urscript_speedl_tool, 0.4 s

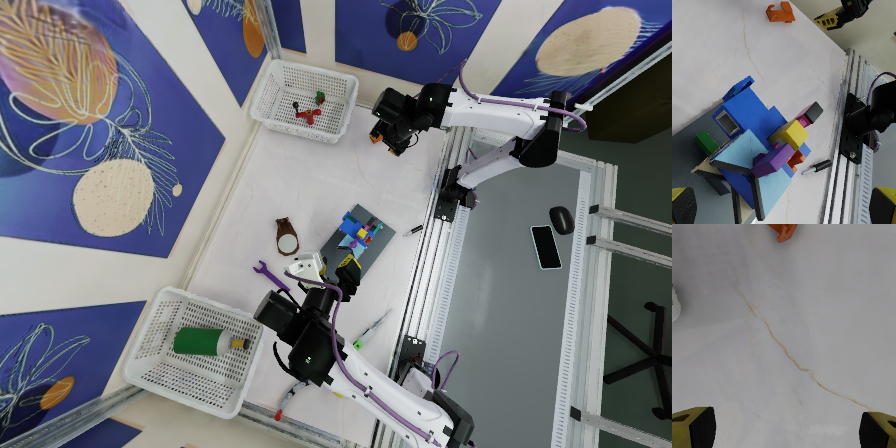R 147 700 432, -23 94 24, 81 32 -50, 56. L -1 572 49, 33 48 81, 81 -59 2, 71. Camera 847, -1 97 23, 100 1 0

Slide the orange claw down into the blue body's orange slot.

speedl(in_tool([0.117, -0.028, 0.072, -0.29, -0.18, 0.61]), a=5) # right
rq_move(98) # right
speedl(in_tool([-0.002, 0.000, -0.004, 0.04, 0.08, 0.70]), a=5) # left
rq_move(62) # left
